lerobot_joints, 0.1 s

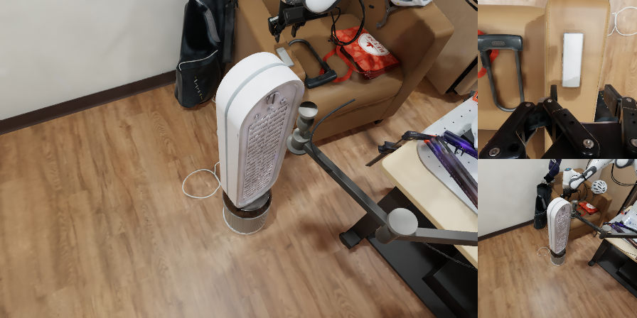R joints 11 50 16 -84 -20 133 47, 663 277 95, 3 -3 -100, 22 98 -2, 58. Camera 13 938 946, 37 -27 -89, -57 -82 1
{"j1.pos": 10.9, "j2.pos": 49.9, "j3.pos": 15.8, "j4.pos": -83.8, "j5.pos": -19.5, "j6.pos": 132.6, "j7.pos": 46.7, "grip.pos": 66}

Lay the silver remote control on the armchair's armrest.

{"j1.pos": 9.5, "j2.pos": 49.0, "j3.pos": 17.0, "j4.pos": -86.0, "j5.pos": -17.8, "j6.pos": 132.2, "j7.pos": 45.9, "grip.pos": 66}
